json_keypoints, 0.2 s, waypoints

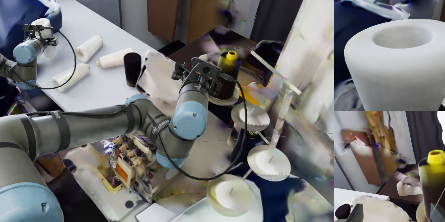R 639 -339 446, 81 51 -28, 45 -86 -26, 87. L 543 494 191, 63 68 -37, 74 -67 1, 71. Camera 49 -720 1014, 51 43 -74, 69 -73 5
{"right": {"points": [541.2, -400.8, 479.6, 614.7, -293.6, 460.0, 662.8, -385.3, 432.2]}, "left": {"points": [467.5, 411.8, 236.2, 576.4, 463.2, 191.6, 509.0, 524.6, 191.0]}}

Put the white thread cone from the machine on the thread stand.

{"right": {"points": [512.8, -353.6, 512.6, 577.4, -239.6, 502.3, 625.6, -321.8, 453.3]}, "left": {"points": [473.0, 359.5, 283.2, 577.7, 413.5, 248.7, 542.3, 448.7, 235.1]}}
